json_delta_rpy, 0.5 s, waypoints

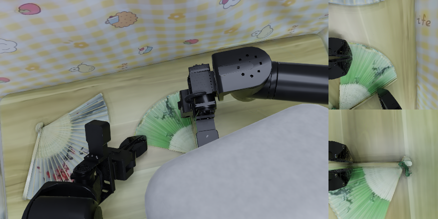R 315 -46 22, 0 0 -100, 3 100 0, 10. L 270 100 16, 46 -51 -73, -37 -86 37, 0. Camera 137 63 889, 23 -4 -97, -17 -99 0

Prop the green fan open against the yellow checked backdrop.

{"right": {"position": {"x": -10.8, "y": -40.2, "z": -0.6}, "rotation": {"roll": -0.2, "pitch": 0.4, "yaw": -20.5}, "grip": 0.00}, "left": {"position": {"x": -4.0, "y": 1.1, "z": -5.3}, "rotation": {"roll": 0.6, "pitch": 0.9, "yaw": 0.0}}}
